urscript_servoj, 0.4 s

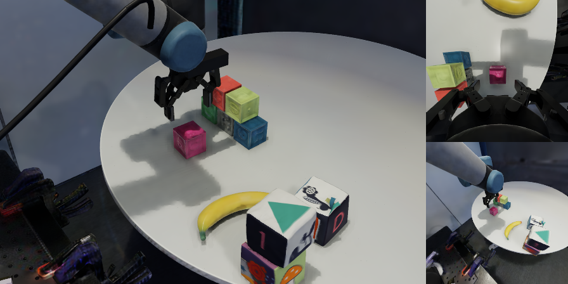R joints -185 -67 111 -134 -90 89, 557 85 107, 0 0 -100, -100 8 0, 85. Camera 40 -646 719, 49 62 -62, 78 -62 0
servoj([-3.2318, -1.1779, 1.9414, -2.3365, -1.5689, 1.5598])
rq_move(1)

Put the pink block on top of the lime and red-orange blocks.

servoj([-3.2314, -1.1044, 1.9675, -2.4299, -1.5688, 1.5598])
rq_move(0)
